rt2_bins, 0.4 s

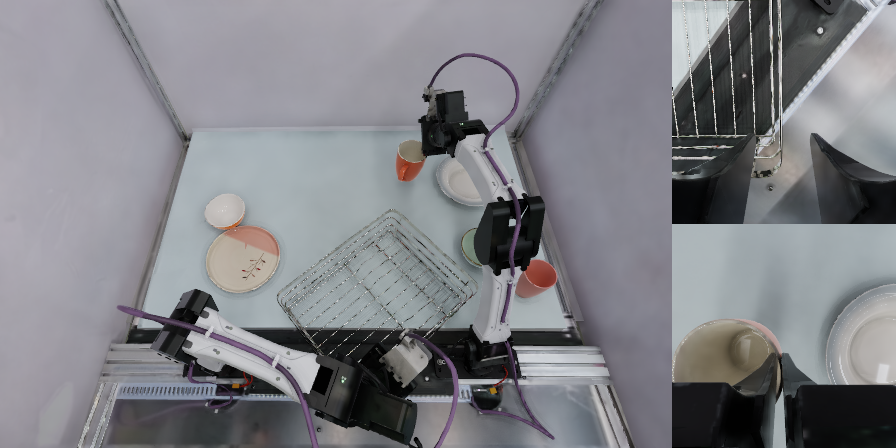R 535 -211 182, 69 14 -71, 17 -99 -3, 5. L -66 -58 168, 40 -47 -79, -77 -64 -1, 46. Camera -176 11 955, 52 2 -86, 1 -100 -2

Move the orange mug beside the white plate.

0 108 96 125 127 129 162 255 128 128 128 128 128 128 122
